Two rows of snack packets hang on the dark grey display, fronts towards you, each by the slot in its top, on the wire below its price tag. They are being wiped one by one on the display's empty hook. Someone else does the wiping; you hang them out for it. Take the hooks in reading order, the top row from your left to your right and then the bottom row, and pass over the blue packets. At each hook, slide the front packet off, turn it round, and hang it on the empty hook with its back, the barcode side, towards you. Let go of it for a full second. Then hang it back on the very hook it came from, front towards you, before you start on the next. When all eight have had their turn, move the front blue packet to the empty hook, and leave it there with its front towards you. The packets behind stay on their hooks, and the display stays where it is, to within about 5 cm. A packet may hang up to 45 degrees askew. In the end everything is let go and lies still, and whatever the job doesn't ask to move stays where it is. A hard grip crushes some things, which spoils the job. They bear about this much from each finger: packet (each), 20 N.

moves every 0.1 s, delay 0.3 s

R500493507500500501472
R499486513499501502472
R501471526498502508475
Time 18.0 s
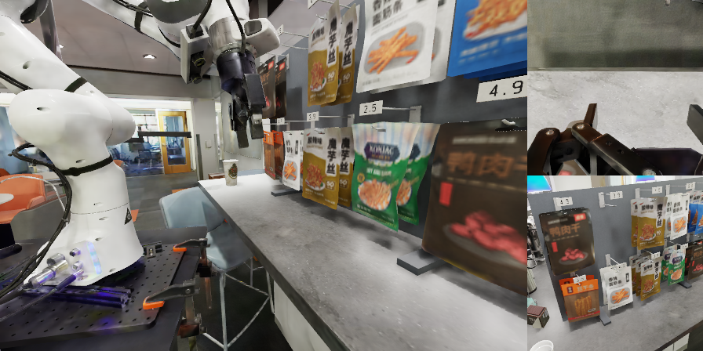C512 R495515354514597482465522591088e368425367

R504458538497504513485
R510447548496501518495
R516444553495499521500
R520445556496494520500
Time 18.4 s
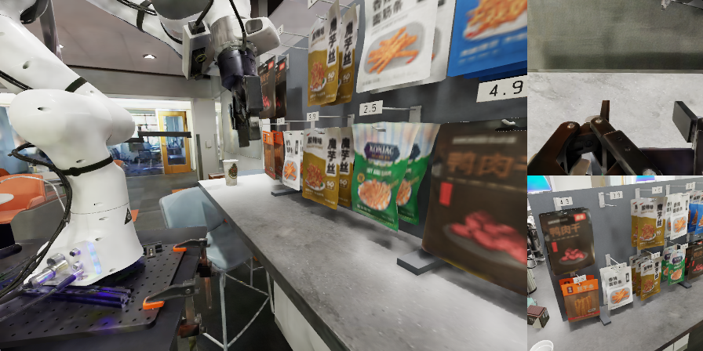C512 R493510358509598480464522591059e370424368

R521446557497491518500
R519447558499486514500
R516446559501482510500
R512445559503479506500
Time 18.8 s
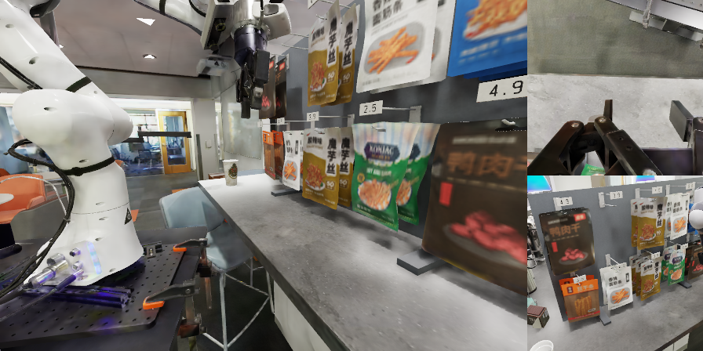C512 R496494374494597475456520588060e381420369

R508444559505478503500
R504443559508478500500
R502443559510478498500
R500443559512478496500
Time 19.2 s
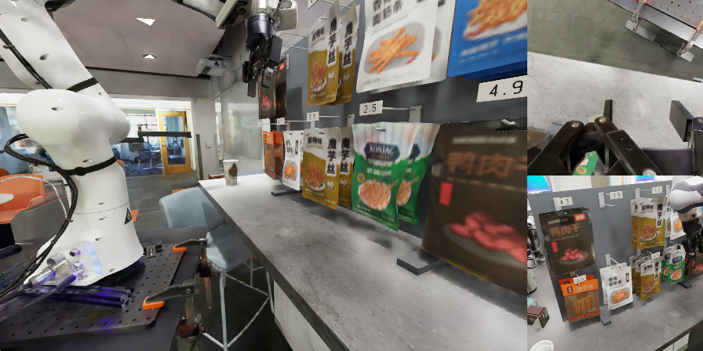C512 R499481389492596474441516579060e390418371

R499444558514479495500
R497444558516480494500
R495444558517480494500
R494444558518481493500
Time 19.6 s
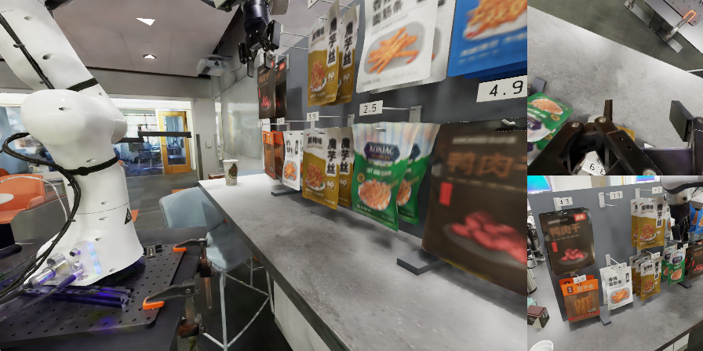C512 R499465406501599483426512566060e391418370

R494443558519483492500
R495443558521485492500
R495443558522486492500
R495442557523487492500
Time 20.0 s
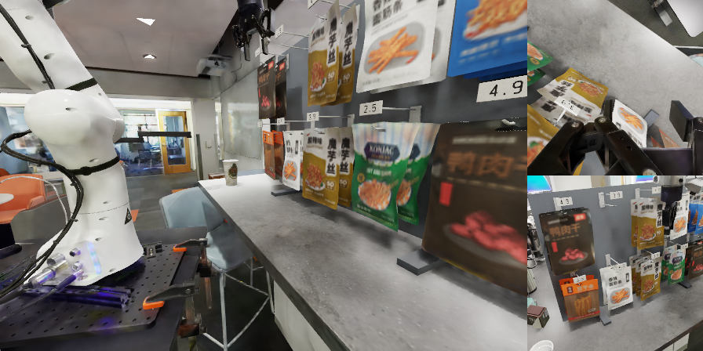C512 R498450424509600500415508552060e391418370

R495442557523488492500
R495442557524490492500
R495442558525492492500
R495443558525494492500
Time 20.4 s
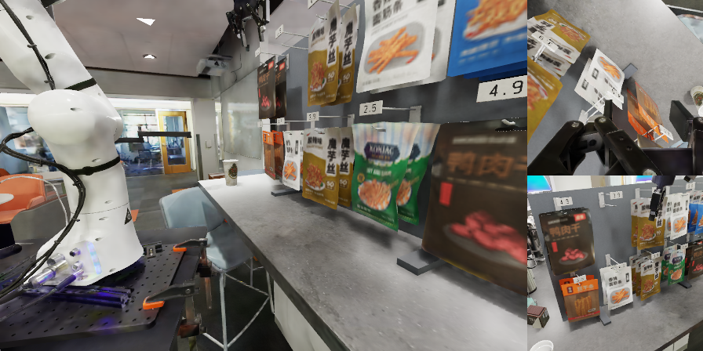C512 R495434441515596523409504542060e391418369

R495443558525495492500
R495443558525497492500
R494443559525499493500
R496456548520501495500
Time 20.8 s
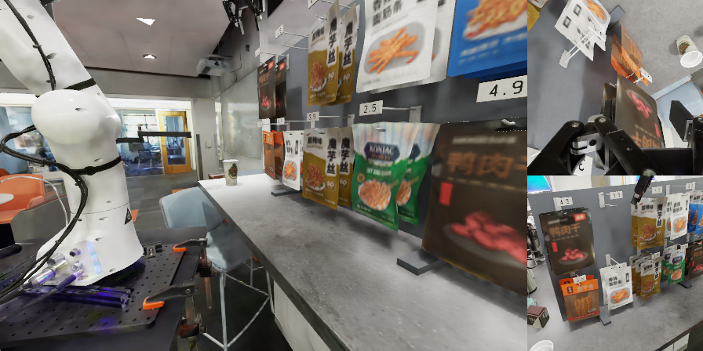C512 R493418459520586547407502536060e391418368

R498470535515501497500
R501481524510502498500
R503487518507502499500
R503490516506501499500
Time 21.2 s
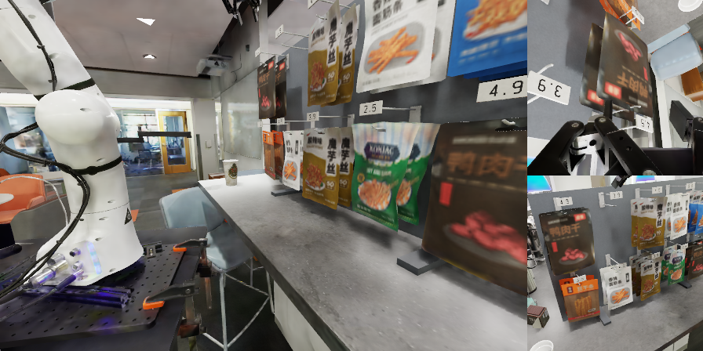C512 R491404474525571565406502535060e391418368

R502491515506501500500
R502491514506501500500
R501491514505501500500
R501492512504501500500
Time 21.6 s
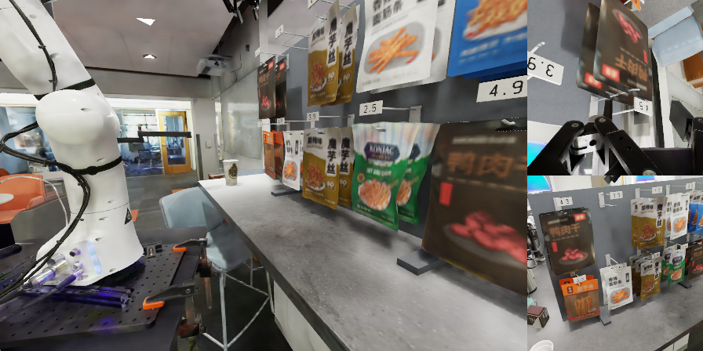C512 R492401478527567569407501536060e392418368

R500494510504501500500
R501494507503501500500
R501495506
R500496505
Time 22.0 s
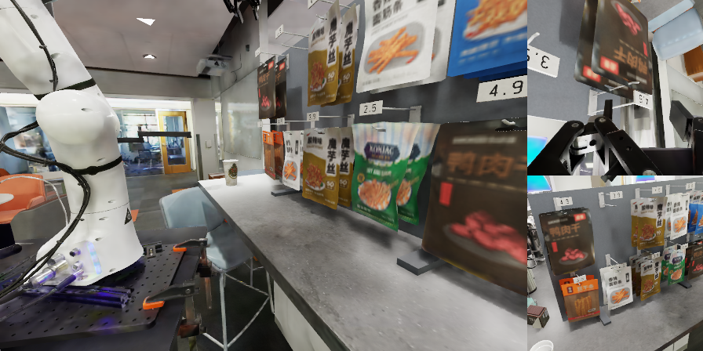C512 R492400481528565571407501536060e392418369

R500496505
R500497505
R500498503
R500499502
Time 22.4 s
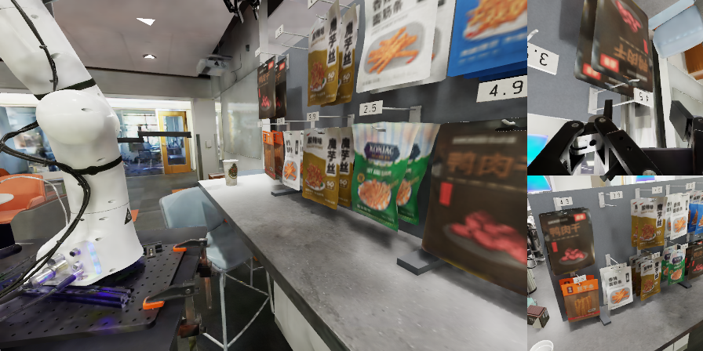C512 R492399481528564571407501537060e392418369

hold
hold
hold
R505504505
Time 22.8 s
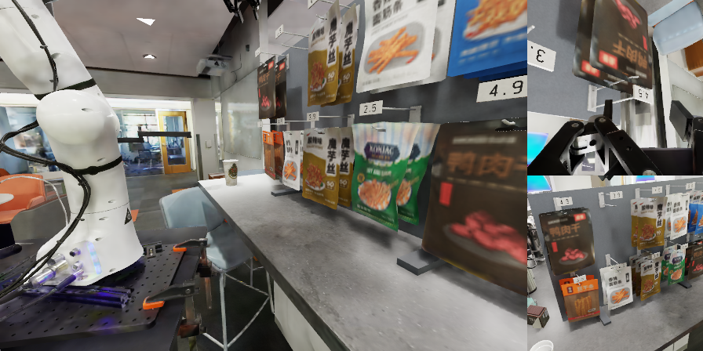C512 R492399483529563572407500537060e393417369

R510509510
R518518519
R524525525
R524525524
R527526525499498499500
R528525524
R528523523499498498500
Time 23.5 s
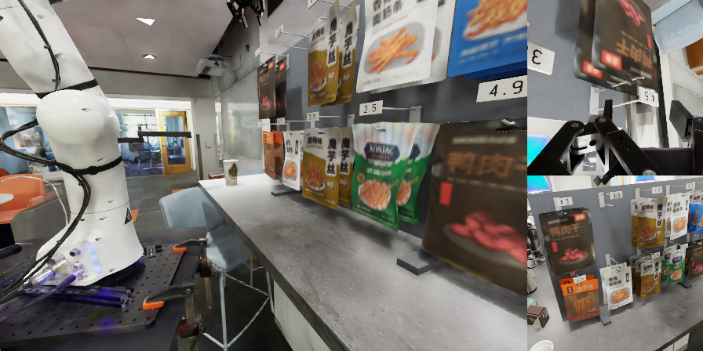C512 R497403488528563572407499537060e396417371

R530523524499498498500
R531522526499498498500
R529521524499498497500
R527520523499498497500
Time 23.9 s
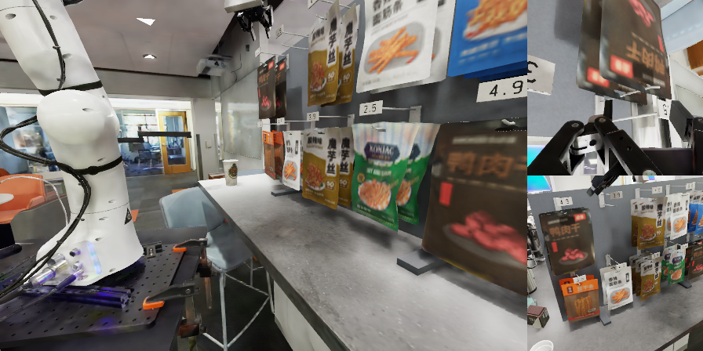C512 R505412496528563573407497537060e403417376

R522519519499498497500
R517517516498498497500
R511515513498498497500
R507513510498498497500
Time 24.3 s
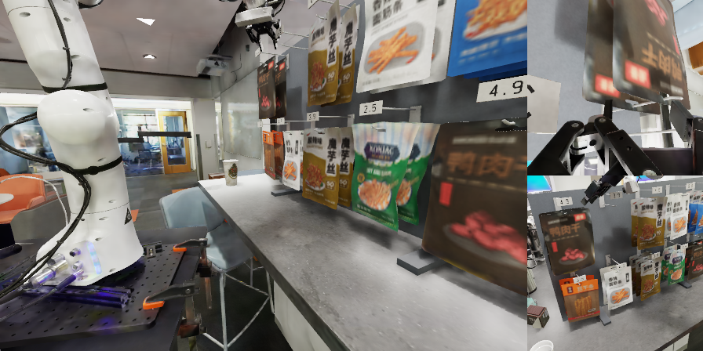C512 R512419502527563573407497537060e409417379

R501508506499497496500
R497505502500495495500
R491503499502494495500
R487503497503493496500
